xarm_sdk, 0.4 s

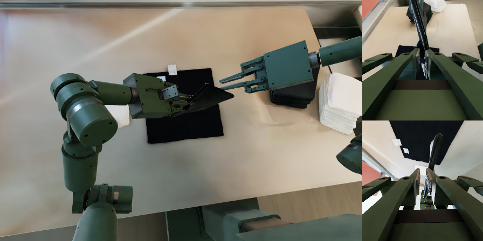R 473 77 260, 13 70 -70, -97 -4 -22, 13. L 443 193 226, 19 -70 -68, -98 -16 -10, 9. Camera 214 308 774, 29 -15 -95, -13 -99 12
right.set_servo_cartesian([473.1, 77.1, 260.5, -162.2, 42.8, -75.2])
right.set_gripper_position(129)
left.set_servo_cartesian([442.8, 192.9, 226.4, -171.6, -46.2, -86.6])
left.set_gripper_position(91)

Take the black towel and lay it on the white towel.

right.set_servo_cartesian([470.8, 69.6, 267.8, -162.3, 42.9, -75.3])
right.set_gripper_position(501)
left.set_servo_cartesian([442.9, 192.7, 226.6, -171.6, -46.2, -86.6])
left.set_gripper_position(0)
